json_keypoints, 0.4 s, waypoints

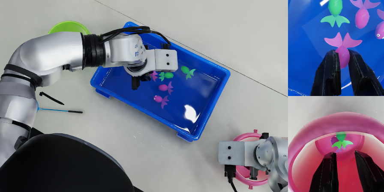R 236 -251 72, -1 0 -100, 93 36 -1, 25. L 320 49 55, 11 -21 -97, -89 -45 0, 14. Camera 111 -44 744, 22 11 -97, 44 -90 0
{"right": {"points": [236.6, -250.7, 191.6, 214.6, -259.2, 71.8, 256.6, -242.8, 71.4]}, "left": {"points": [306.3, 74.4, 171.1, 304.7, 41.1, 54.6, 334.9, 56.4, 54.7]}}

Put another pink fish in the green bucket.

{"right": {"points": [237.5, -249.6, 249.1, 213.6, -256.4, 129.6, 256.0, -240.2, 128.8]}, "left": {"points": [307.3, 73.2, 228.8, 307.5, 39.1, 112.9, 333.3, 52.3, 112.7]}}
